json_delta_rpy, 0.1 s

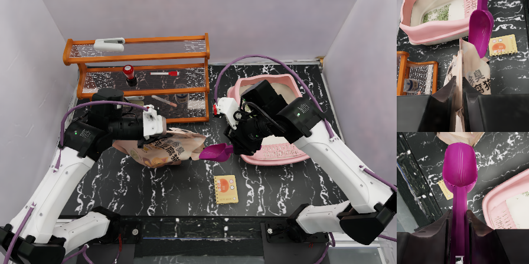R 184 -95 262, 18 53 -83, 92 -39 -5, 20. L 212 97 292, 18 -90 -39, -94 -5 -32, 6. Camera -166 10 934, 51 1 -86, 0 -100 -1

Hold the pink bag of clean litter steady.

{"right": {"position": {"x": 0.6, "y": 3.1, "z": -0.6}, "rotation": {"roll": -0.2, "pitch": 0.0, "yaw": -0.1}, "grip": 0.00}, "left": {"grip": 0.00}}
